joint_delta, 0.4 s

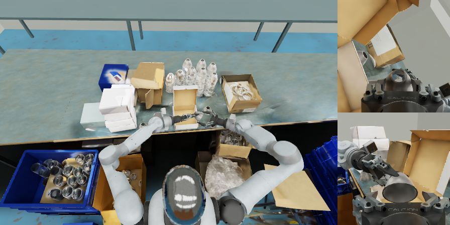R joints -126 -33 62 82 99 26 -43, 598 -194 136, 48 84 -26, 87 -50 0, 96. L joints -10 -63 52 -73 -128 25 16, 609 -170 147, 25 -96 -10, -41 -20 89, 57. Camera -90 46 1227, 56 -2 -83, -5 -100 -1

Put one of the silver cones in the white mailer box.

R534542483504477484469499 L485500517505501500508495
